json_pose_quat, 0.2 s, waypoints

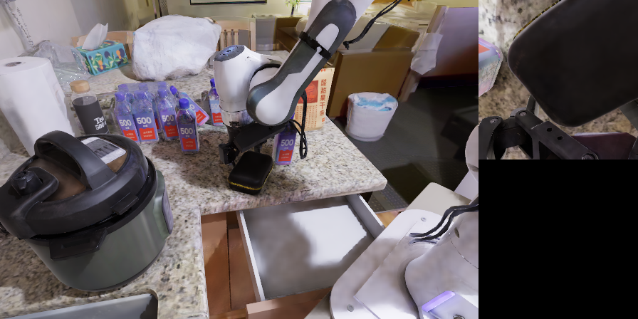R 539 33 25, 1 -18 -98, 13 98 -17, 85. Camera 68 444 522, 61 -50 -62, -63 -78 0
{"arm": {"position": [0.539, 0.033, 0.025], "rotation": [0.010, 0.067, 0.994, -0.088], "gripper": 0.085}}

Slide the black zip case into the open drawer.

{"arm": {"position": [0.495, 0.034, 0.024], "rotation": [0.009, 0.058, 0.995, -0.087]}}
